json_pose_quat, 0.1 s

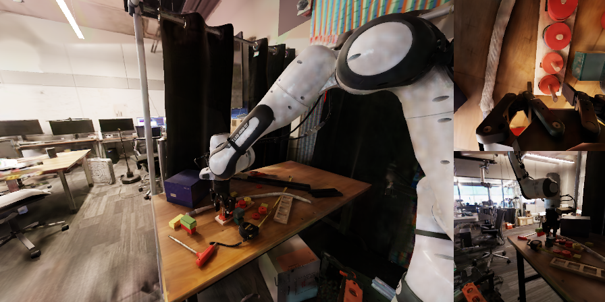R 578 96 35, 0 1 -100, -100 -1 0, 53. Camera 135 471 457, 71 -66 -24, -69 -72 -3
{"arm": {"position": [0.578, 0.096, 0.035], "rotation": [0.001, -0.709, 0.705, 0.003], "gripper": 0.053}}

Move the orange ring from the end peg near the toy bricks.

{"arm": {"position": [0.571, 0.098, 0.027], "rotation": [0.000, -0.700, 0.714, 0.001]}}
